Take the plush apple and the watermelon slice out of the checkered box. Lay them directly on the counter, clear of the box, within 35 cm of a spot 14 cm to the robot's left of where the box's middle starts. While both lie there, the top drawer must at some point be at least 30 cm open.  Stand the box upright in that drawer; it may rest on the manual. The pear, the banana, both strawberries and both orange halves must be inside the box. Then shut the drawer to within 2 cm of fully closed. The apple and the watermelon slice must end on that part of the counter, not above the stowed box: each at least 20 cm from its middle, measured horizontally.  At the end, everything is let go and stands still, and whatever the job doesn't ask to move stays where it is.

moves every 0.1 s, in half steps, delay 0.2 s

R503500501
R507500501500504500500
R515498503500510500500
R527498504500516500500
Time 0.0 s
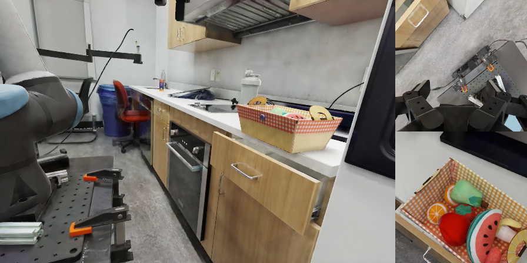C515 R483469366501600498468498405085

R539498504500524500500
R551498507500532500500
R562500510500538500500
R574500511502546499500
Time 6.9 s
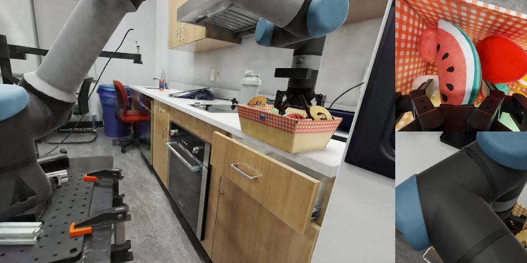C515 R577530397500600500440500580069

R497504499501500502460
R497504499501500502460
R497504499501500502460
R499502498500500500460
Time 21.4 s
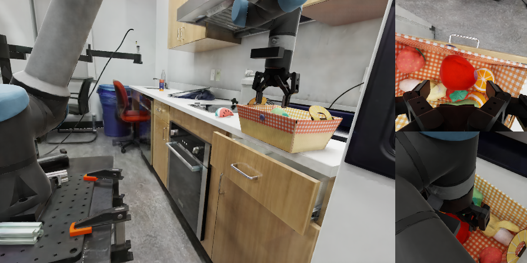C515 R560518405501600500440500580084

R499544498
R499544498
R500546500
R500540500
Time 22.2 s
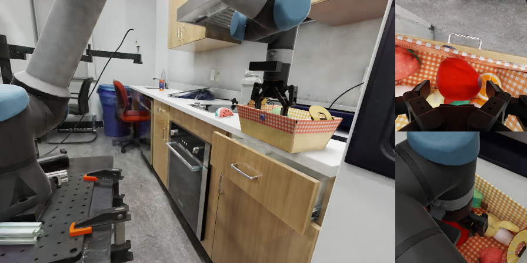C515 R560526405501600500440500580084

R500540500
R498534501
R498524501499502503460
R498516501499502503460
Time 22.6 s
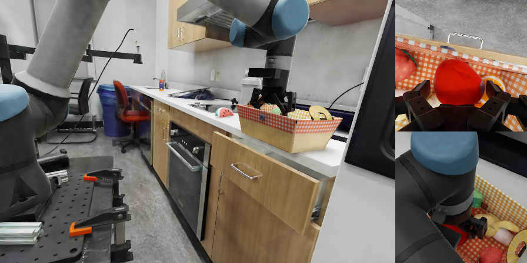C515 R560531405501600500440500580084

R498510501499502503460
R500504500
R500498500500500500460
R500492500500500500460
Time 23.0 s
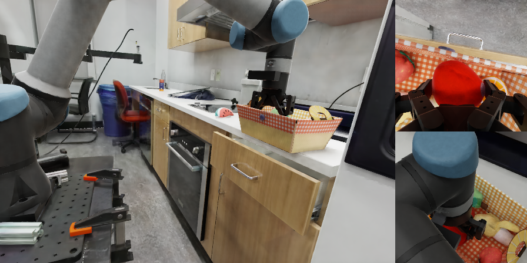C515 R560532405500600500440500580071

R500478500500500500460
R500464500500500500460
R501432502
R503406501
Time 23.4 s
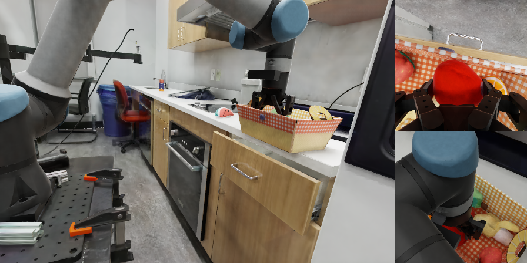C515 R560532405500600500440500580067

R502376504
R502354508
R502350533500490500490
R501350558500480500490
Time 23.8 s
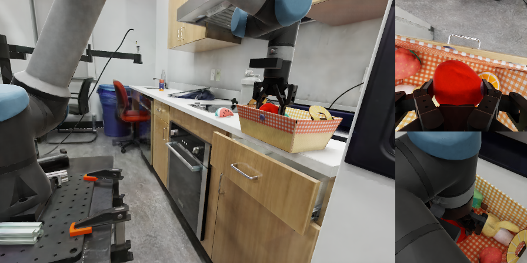C515 R560522405500600500440500580067

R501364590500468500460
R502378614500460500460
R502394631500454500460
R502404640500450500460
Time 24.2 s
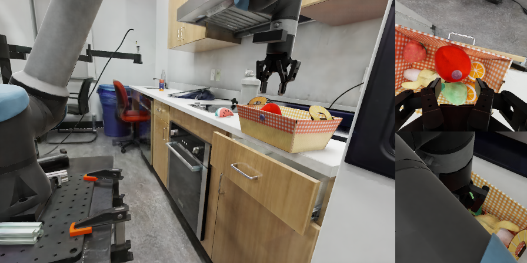C515 R560504410500600500435500576049

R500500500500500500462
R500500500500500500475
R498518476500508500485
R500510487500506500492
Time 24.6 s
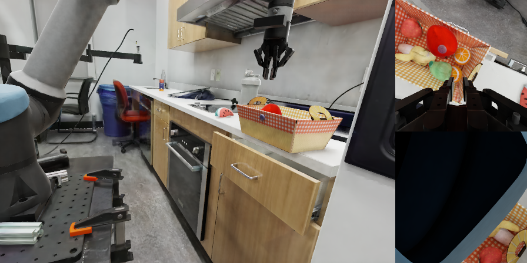C515 R561494422500600500425500566012

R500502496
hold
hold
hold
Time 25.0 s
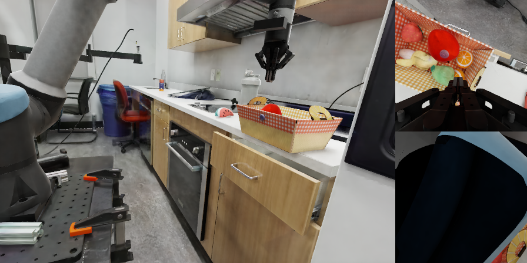C515 R561496419500600500427500568001

R498508492500498500540
R498516483500496500540
R499520480500494500540
R498526476500494500540
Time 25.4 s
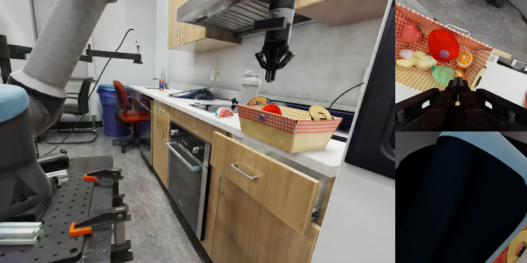C515 R561496419500600500427500568001

R498530471500492500540
R497532470500492500540
R496534468500492500540
R496534468500492500540
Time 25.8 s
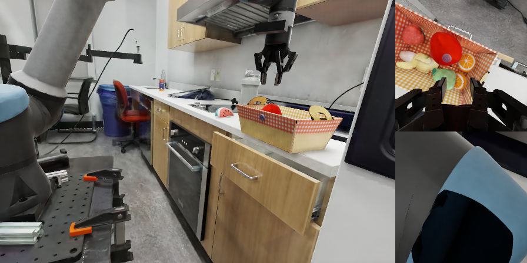C515 R560499416500600500425500566039

R496532468500492500539
R498526474500494500527
R498524476500494500514
R498522479500494500506
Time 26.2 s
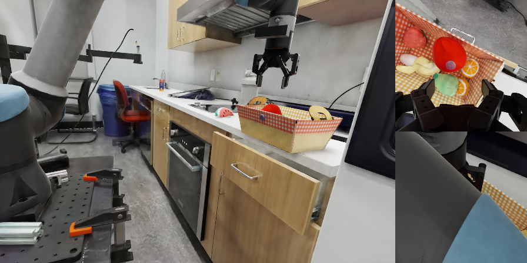C515 R560503413500600500423500564075

R498522479500494500500
R498522479500494500500
R499520480
R500520482
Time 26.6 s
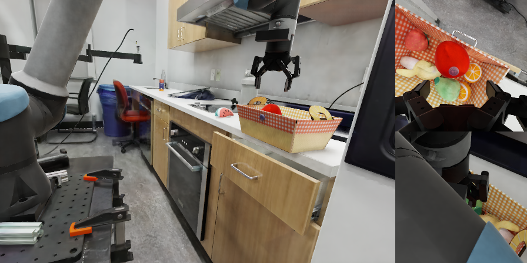C515 R560506410500600500422500562085

R499518485500496500500
R499516485
R500514487500496500500
R498512488
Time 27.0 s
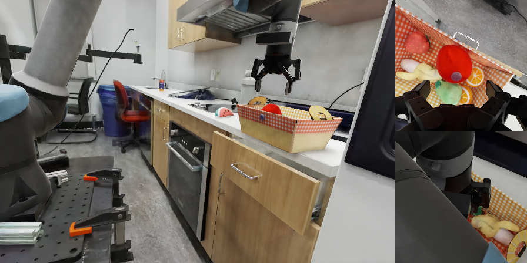C515 R560508408500600500421500561085

R499512489
R499510489500496500500
R498508492
R499508494
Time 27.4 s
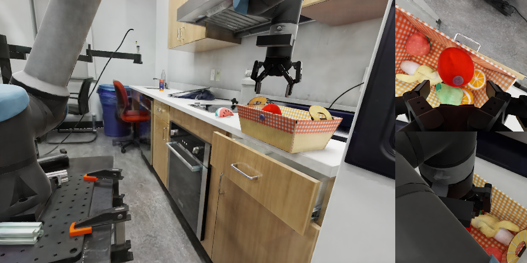C515 R560509406500600500420500560085

R499506494
R499506494
R499506494
R499506494
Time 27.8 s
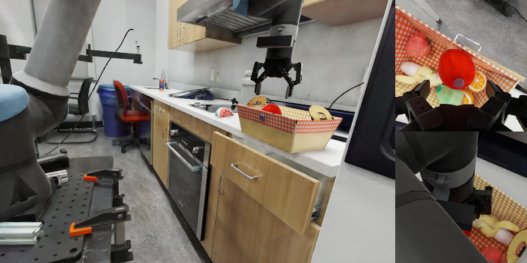C515 R559510405500600500419500559085

R499508494500498500500
R499508494
R499508494
R500506496
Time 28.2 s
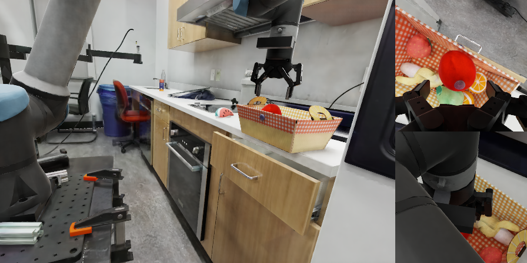C515 R559511405500600500419500559085

R500506496
R500504496500498500500
R499506494
R500504496
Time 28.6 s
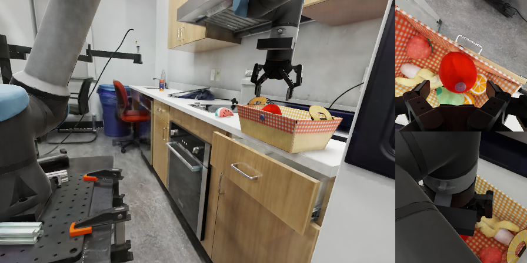C515 R559512404500600500419500558085

R500504496
hold
hold
hold
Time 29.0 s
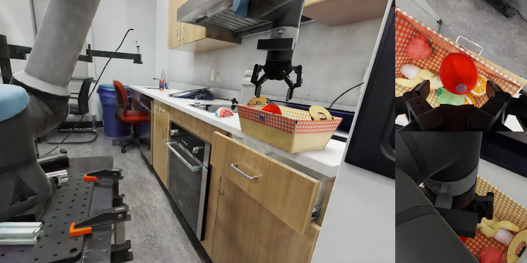C515 R559512403500600500418500558085

hold
R499512498
R499524498
R499526498
R499534498
R499540498
R499534498
R499540498
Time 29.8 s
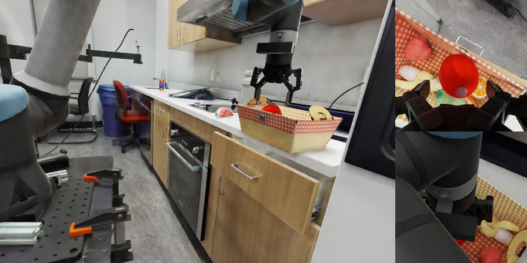C515 R559515403500600500418500558085

R500544500
R500548500
R500552500
R500554500
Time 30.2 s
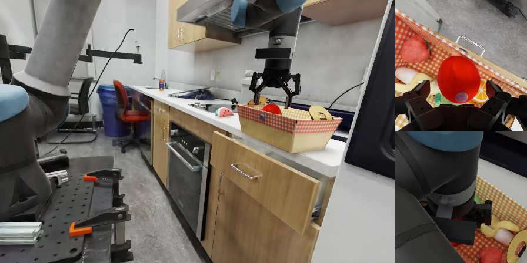C515 R559519403501600500418500558085

R500556500
R500552500
R500550500
R500540500
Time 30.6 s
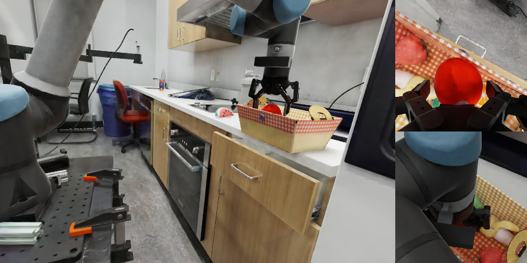C515 R559524403501600500418500558085

R500534500
R500524500499498503460
R500516500499498503460
R500510500499498503460
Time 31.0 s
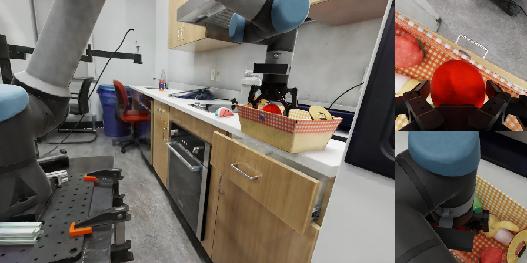C515 R559528403501600500418500558085

R500506500
R500504500498500501460
R501502502500500500460
R501490502500500500460
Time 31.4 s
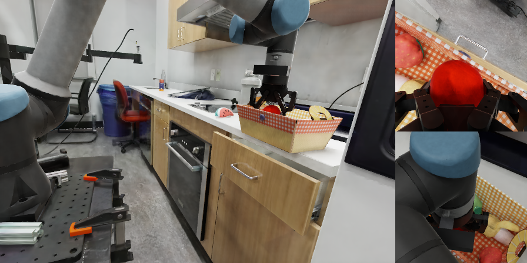C515 R559529403500600500418500557066

R501480502500500500460
R501456502
R501432502
R502402512
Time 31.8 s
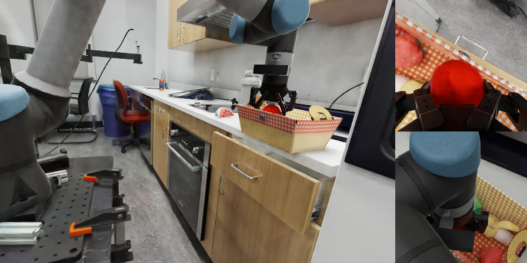C515 R559528403500600500418500557066

R503380523500498500490
R502374555500488500490
R500374586500478500490
R499382614500468500490
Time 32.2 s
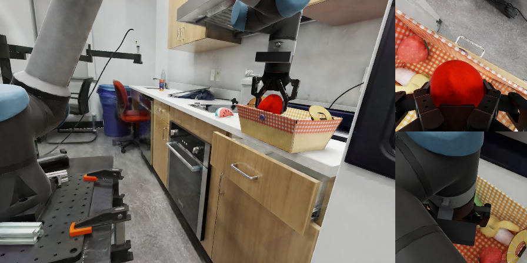C515 R559518403500600500418500557066

R499390634500462500490
R500402640500460500490
R499410643500460500490
R499422630500464500490
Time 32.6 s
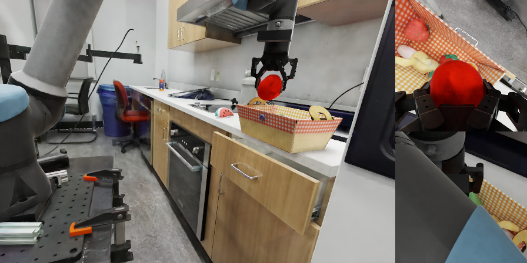C515 R559503415500600500412500547066

R499432618500468500490
R498454585500476500490
R497472558498484501490
R498488535498492501490
